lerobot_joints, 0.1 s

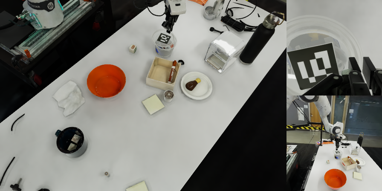R joints 16 34 11 -111 -11 145 36, 550 283 96, 0 1 -100, 3 100 1, 11. Camera 886 -445 903, -26 38 -89, 82 57 1
{"j1.pos": 16.3, "j2.pos": 34.1, "j3.pos": 10.6, "j4.pos": -111.4, "j5.pos": -11.1, "j6.pos": 145.3, "j7.pos": 36.3, "grip.pos": 12}

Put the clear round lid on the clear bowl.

{"j1.pos": 16.9, "j2.pos": 35.4, "j3.pos": 10.1, "j4.pos": -110.3, "j5.pos": -11.5, "j6.pos": 145.5, "j7.pos": 36.8, "grip.pos": 0}
